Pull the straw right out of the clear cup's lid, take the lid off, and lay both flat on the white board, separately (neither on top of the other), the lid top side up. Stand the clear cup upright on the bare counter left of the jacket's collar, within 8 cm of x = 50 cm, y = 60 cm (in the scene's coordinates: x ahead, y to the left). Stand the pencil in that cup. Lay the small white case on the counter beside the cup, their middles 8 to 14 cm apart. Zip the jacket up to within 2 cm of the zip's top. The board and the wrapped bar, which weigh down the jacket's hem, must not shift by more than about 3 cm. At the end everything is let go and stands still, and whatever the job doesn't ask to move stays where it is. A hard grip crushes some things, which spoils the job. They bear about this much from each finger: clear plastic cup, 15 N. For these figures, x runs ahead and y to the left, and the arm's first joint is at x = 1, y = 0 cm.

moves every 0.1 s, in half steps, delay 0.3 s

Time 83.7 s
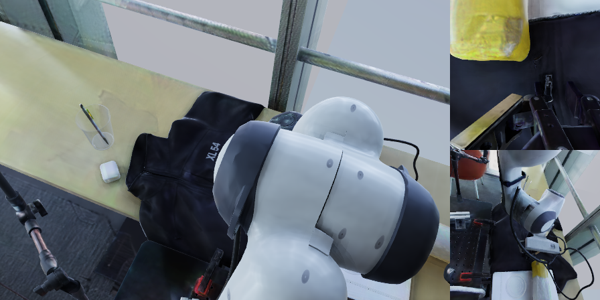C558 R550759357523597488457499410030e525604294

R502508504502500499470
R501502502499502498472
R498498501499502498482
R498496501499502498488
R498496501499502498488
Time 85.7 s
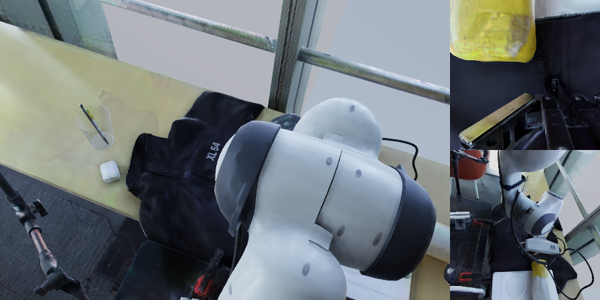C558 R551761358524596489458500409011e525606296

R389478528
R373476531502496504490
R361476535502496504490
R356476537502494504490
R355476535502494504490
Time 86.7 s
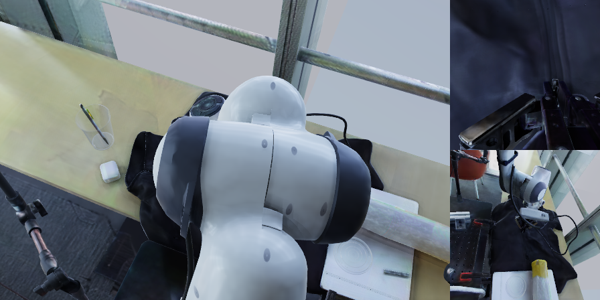C558 R512758369525596490459501409012e510605300

R360488535497494504490
R361490535497494504490
R369492531495494504490
R372492529495496503490
R375494526495496503490
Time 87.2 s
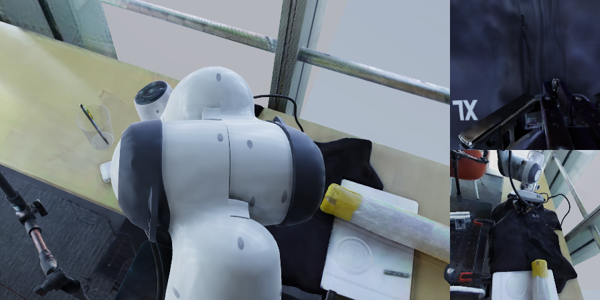C558 R486754375525596492462502407012e499606303

R377496521495498503490
R394500515495498503490
R409502510493498503490
R431506504493498503490
R445508501493500503490
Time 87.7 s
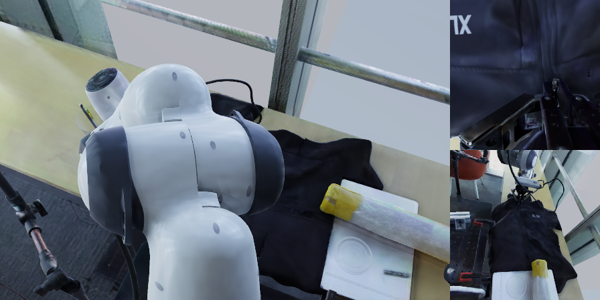C558 R463750381526596493464503407012e490610305

R463510497493500503490
R477510493493500503490
R487510491493500503490
R489508490494500505490
R489508490494500505490
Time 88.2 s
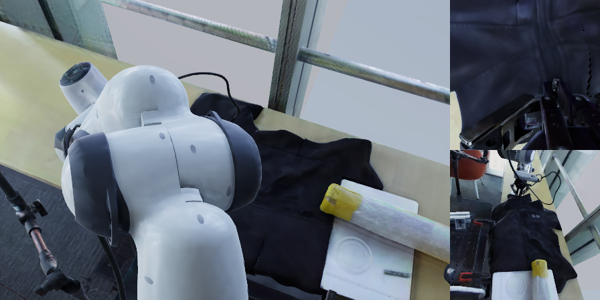C558 R453749384526596494464504407012e485613306

R490506489494500505490
R490506489494500505490
R490506489494498505490
R491504491495498504490
R491502491
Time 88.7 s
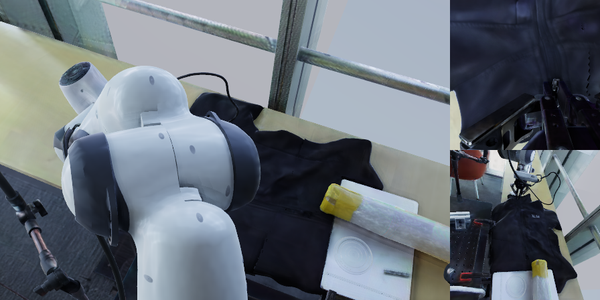C558 R452750384526596493464503407012e485614307

R492500493
R493498494
R493498494
R494498496
R494498496500500500528
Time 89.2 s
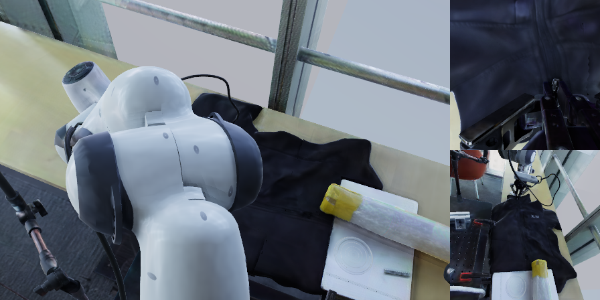C558 R452751383524597491464500407012e485615307

R494498496500500500528
R492498497500500500527
R502498499499500498520
R509500505502500499510
R514502507
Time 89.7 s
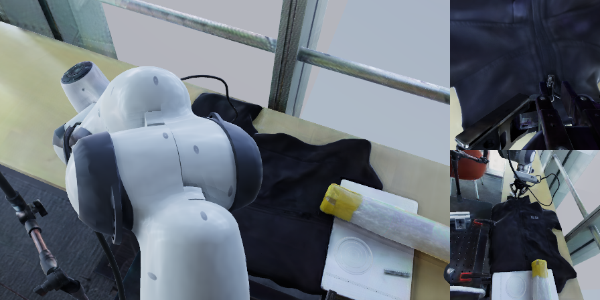C558 R450750383524597490464499407024e485615307

R516502506
R514502507
R512500506
R506500504
hold
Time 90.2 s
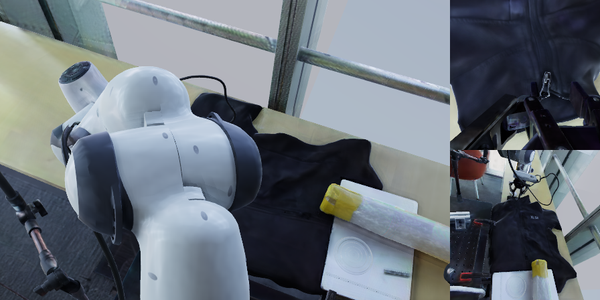C558 R450750382523597490464499407039e485615307

hold
hold
R495486503
R493472503
R492438506504504503500
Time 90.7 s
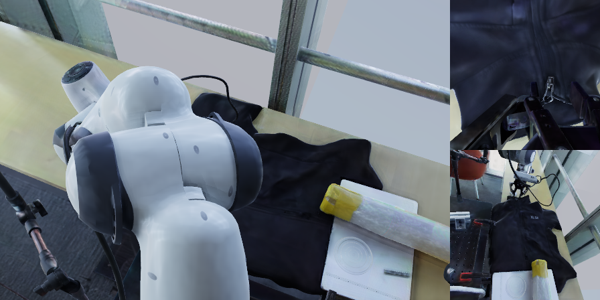C558 R451751383524597490464499407039e485615307

R491406504506508508500
R498374501509518520500
R509352491512526530500
R520358482513528532500
R527370474512526530500
